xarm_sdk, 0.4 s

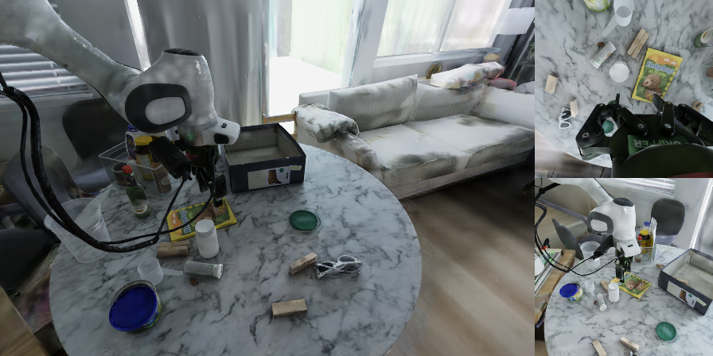R 564 -120 141, 3 0 -100, 28 96 1, 74. Camera 216 -545 561, 67 48 -56, 58 -82 0
arm.set_servo_cartesian([564.3, -119.7, 141.1, 179.5, 1.4, 163.6])
arm.set_gripper_position(715)

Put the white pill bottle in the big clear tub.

arm.set_servo_cartesian([526.4, -136.6, 144.7, 179.7, 0.8, 164.7])
arm.set_gripper_position(710)
